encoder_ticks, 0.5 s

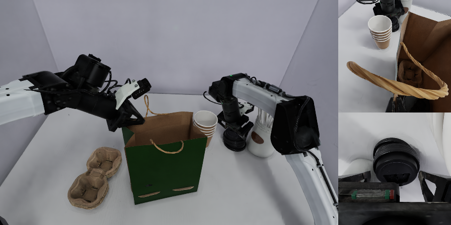R joints 24 144 131 -81 20 76, 453 -260 61, 7 -35 -93, 78 60 -17, 87. L joints -37 85 77 -35 24 18, 288 91 263, 27 -73 -63, -92 -38 5, 2. Camera -149 14 676, 75 -1 -66, 2 -100 3
2319,3689,3544,1122,2279,2913,87,1623,3019,2919,1653,2324,2250,2

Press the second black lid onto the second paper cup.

2318,3686,3538,1125,2275,2906,88,1623,3019,2919,1653,2324,2250,1
